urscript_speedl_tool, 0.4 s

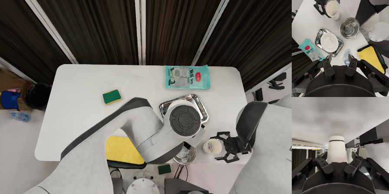R 344 835 71, -93 35 -13, 13 -4 -99, 85. L 117 658 155, 9 98 20, -61 21 -77, 61. Camera 896, 1 92 39, 100 -1 0

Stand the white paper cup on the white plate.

speedl(in_tool([0.001, -0.001, -0.001, 0.01, 0.00, 0.00]), a=5) # right
rq_move(0) # right
speedl(in_tool([-0.066, 0.047, 0.005, -0.28, 0.08, 0.03]), a=5) # left
rq_move(70) # left
